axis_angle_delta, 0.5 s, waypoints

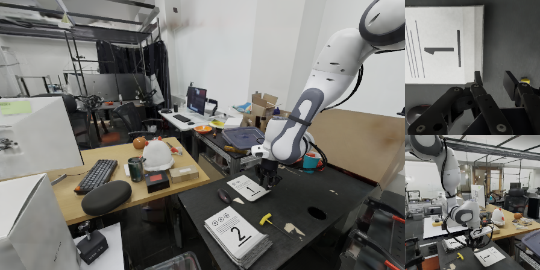R 548 -62 98, 5 0 -100, -99 13 -5, 35. Camera 241 588 615, 72 -60 -36, -64 -77 0

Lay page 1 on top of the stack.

position: 0.8 -2.1 -0.4; rotation: -0.47 -0.81 0.35 1.7; gripper: 3.5
